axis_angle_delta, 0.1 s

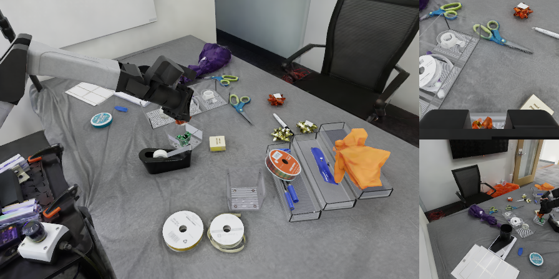R 581 -106 94, 71 17 -68, 22 -98 -1, 9. Camera 265 -733 624, 40 63 -67, 81 -58 -6

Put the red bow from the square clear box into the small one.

position: 0.2 -0.2 -2.0; rotation: 0.12 0.27 -0.95 1.5; gripper: 4.6
